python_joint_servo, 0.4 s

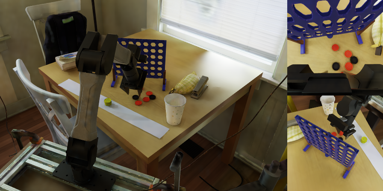R joints 4 122 83 -20 0 -1, 478 33 38, 53 4 -85, 8 -100 0, 54. Camera -405 -364 726, 75 30 -59, 37 -93 0
arm.servo_j([0.069, 2.123, 1.457, -0.348, -0.002, -0.010])
arm.gripper.move(0.054)

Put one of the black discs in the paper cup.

arm.servo_j([0.065, 2.165, 1.497, -0.341, -0.001, -0.009])
